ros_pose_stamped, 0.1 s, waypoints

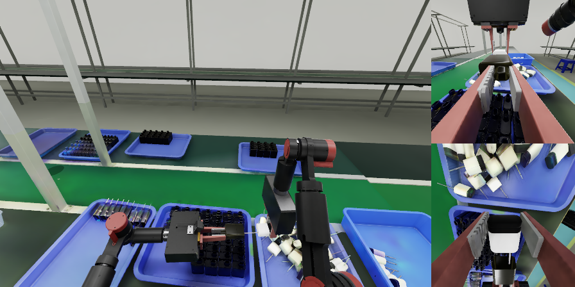R 471 -169 183, -1 -1 -100, -100 -7 1, 37. L 454 -11 171, 6 -100 -1, -100 -6 0, 17. Base. Camera 101 0 709, 86 2 -51, 3 -100 1
right_pose: {position: {x: 0.4712, y: -0.1690, z: 0.1833}, orientation: {x: 0.730, y: -0.683, z: 0.000, w: 0.005}}
right_gripper: {position: 0.0369}
left_pose: {position: {x: 0.4543, y: -0.0114, z: 0.1712}, orientation: {x: 0.518, y: -0.489, z: 0.512, w: 0.481}}
left_gripper: {position: 0.0168}
base: {forward: 0.0000, left: 0.0000, turn_left: 0.000}

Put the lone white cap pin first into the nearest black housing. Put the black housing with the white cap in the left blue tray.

right_pose: {position: {x: 0.4686, y: -0.1539, z: 0.1805}, orientation: {x: 0.735, y: -0.678, z: -0.001, w: 0.002}}
right_gripper: {position: 0.0000}
left_pose: {position: {x: 0.4544, y: -0.0114, z: 0.1713}, orientation: {x: 0.520, y: -0.490, z: 0.509, w: 0.481}}
left_gripper: {position: 0.0000}
base: {forward: -0.0002, left: 0.0002, turn_left: 0.000}
